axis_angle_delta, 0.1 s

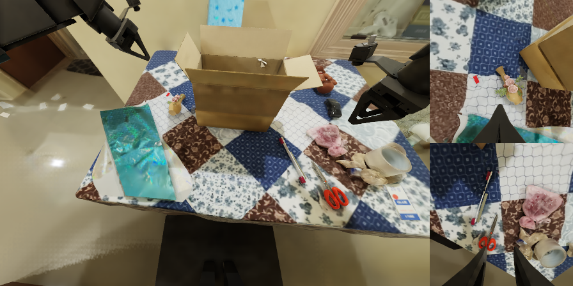R 417 -292 208, 8 2 -100, 56 -83 3, 30. L 677 245 191, 18 -49 -85, -65 -71 27, 0. Base. Camera 218 25 435, 50 0 -87, 0 -100 1

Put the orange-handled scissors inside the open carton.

right position: -1.7 -0.8 -2.4; rotation: 0.10 0.40 -0.91 5.1; gripper: 3.2
left position: -0.3 0.3 0.8; rotation: -0.27 -0.64 -0.72 3.6
base: 0.0 0.0 0.0
